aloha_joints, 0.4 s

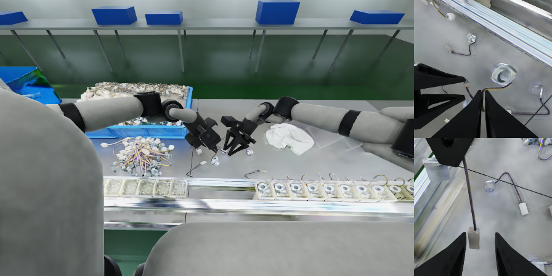R joints -50 37 -60 -86 19 3 -77, 452 -18 137, -41 59 -69, 89 42 -17, 32. L joints -54 56 -62 -109 -5 -27 -60, 411 38 192, -17 -53 -83, -52 77 -38, 4. Torso joints 629. Base. Camera 67 60 594, 70 0 -71, 0 -100 -1
[-0.937, 0.972, -1.082, -1.900, -0.081, -0.473, -1.055, 0.04, -0.874, 0.649, -1.041, -1.499, 0.335, 0.058, -1.346, 0.35, 0.629, 0.000, 0.000, 0.000]

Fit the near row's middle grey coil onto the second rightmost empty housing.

[-0.968, 1.022, -1.107, -1.923, -0.058, -0.440, -1.116, 0.00, -0.887, 0.690, -1.022, -1.500, 0.351, 0.040, -1.378, 0.35, 0.629, 0.000, 0.000, 0.000]
